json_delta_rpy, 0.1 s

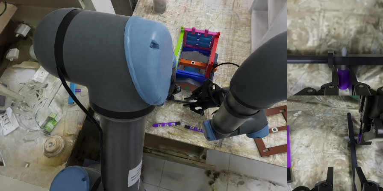R 420 -11 59, -2 76 -65, 100 3 0, 27. L 464 89 16, 0 0 -100, -3 100 0, 14. Camera 91 7 885, 36 21 -91, 23 -96 -13

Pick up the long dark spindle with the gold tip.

{"right": {"grip": 0.30}, "left": {"position": {"x": -2.9, "y": 0.0, "z": 3.7}, "grip": 0.00}}
